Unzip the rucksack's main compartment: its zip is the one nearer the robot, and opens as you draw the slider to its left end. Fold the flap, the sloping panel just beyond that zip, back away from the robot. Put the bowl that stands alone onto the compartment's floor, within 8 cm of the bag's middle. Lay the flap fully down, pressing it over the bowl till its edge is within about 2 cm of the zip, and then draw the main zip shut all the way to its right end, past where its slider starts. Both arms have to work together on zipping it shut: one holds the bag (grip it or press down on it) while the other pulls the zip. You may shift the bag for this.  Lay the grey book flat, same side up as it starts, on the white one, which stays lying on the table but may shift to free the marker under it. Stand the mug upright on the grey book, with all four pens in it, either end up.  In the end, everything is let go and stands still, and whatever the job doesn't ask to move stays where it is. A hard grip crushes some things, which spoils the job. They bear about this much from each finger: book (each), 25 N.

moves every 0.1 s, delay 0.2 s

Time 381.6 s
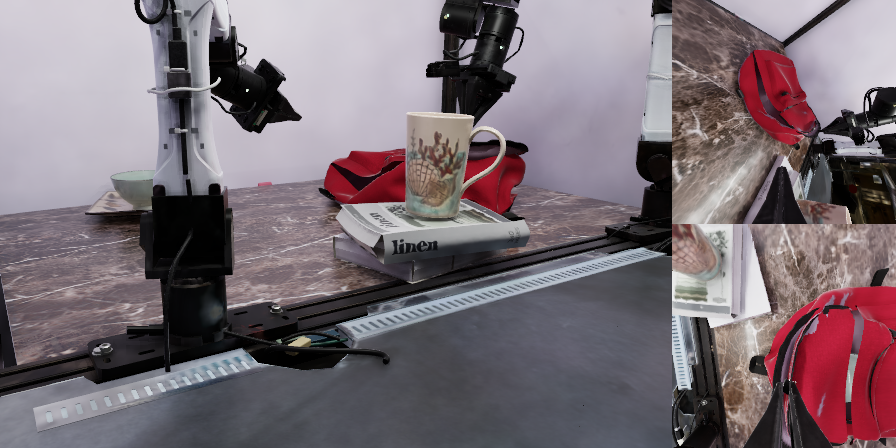C514 R555518512469594484455501589008 L480512501564541566558419493000

R486502502504499504493 L486486507506497507500
R486503502504499504493 L486486507506496507500
R486503502504499504493 L486487507506496507500
R486503502504499504493 L488488506505496507500
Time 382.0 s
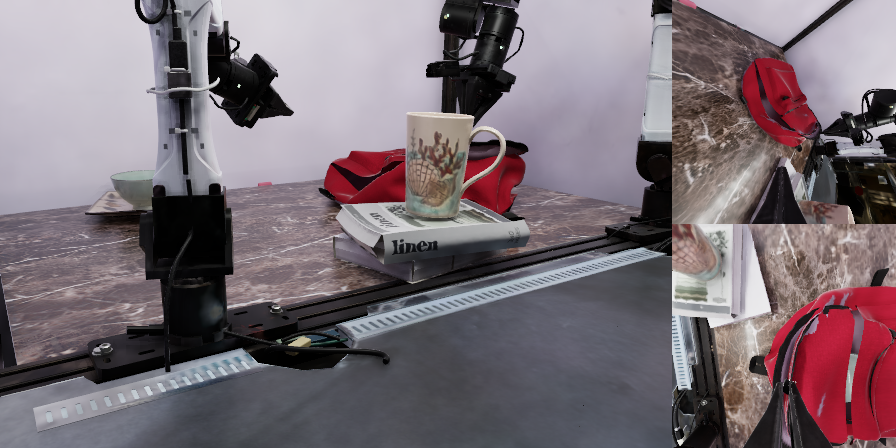C514 R555518512469594484455501589008 L477511502563540567560421491000

R486502502504499504493 L490488506505497506500
R486502502504499504493 L492488506504497506500
R486502502504499504493 L492489506504497505500
R486502503504499504493 L493489506504496505500
